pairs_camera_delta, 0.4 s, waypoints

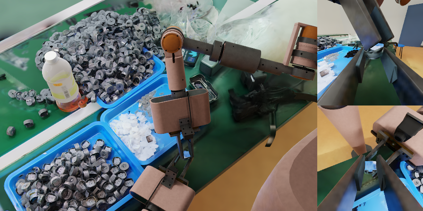R 72 123 957, 14 93 33, -97 20 -15, 19. L 70 140 982, 51 -71 48, 86 43 -28, 25. Camera 988, 0 -55 -84

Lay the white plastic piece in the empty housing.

R: position x=+1 y=-1 z=-1 rotation rx=+0.1 ry=+0.0 rz=+0.2 grip=-19 | L: position x=+1 y=-3 z=-4 rotation rx=+0.4 ry=+0.3 rz=-0.2 grip=-25
